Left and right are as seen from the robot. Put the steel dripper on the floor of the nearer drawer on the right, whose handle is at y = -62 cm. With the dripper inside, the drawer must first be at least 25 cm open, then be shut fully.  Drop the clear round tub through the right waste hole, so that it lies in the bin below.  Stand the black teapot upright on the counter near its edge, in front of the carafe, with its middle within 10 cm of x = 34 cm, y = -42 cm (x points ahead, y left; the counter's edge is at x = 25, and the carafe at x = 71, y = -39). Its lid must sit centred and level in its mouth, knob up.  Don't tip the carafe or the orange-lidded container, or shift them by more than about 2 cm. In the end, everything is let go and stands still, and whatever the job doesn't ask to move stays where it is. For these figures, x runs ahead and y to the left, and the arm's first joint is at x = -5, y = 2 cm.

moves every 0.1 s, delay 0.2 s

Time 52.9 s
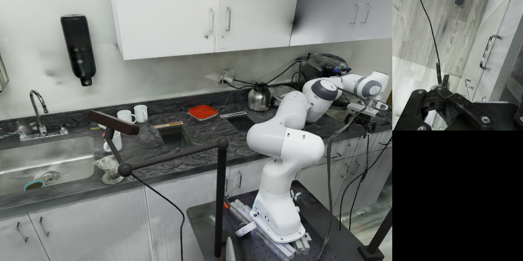C530 R718685552486598487440503580089e626611500

hold
hold
hold
hold
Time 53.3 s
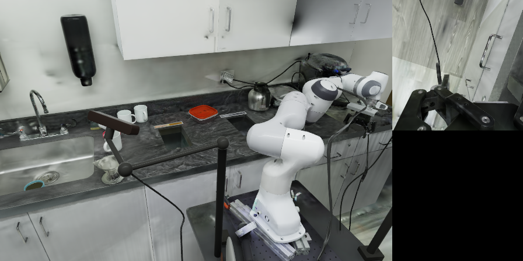C530 R718685553487598486440503580089e626611500

hold
R501503499502501500461
R500505499503501501461
R497513499508503504461
R493520500513505506471
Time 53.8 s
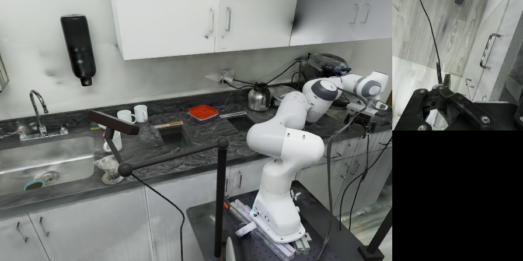C530 R719685552487598487441503581076e626611501

R489529501519507509478
R486533500523507510487
R482533500526508511494
R479531501527508512500
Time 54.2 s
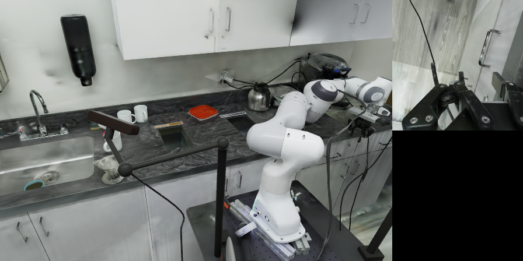C530 R719693552482598500447490584045e625612501

R477530502527508512495
R476529503528508511500
R478528503528509511495
R479528503528509511500
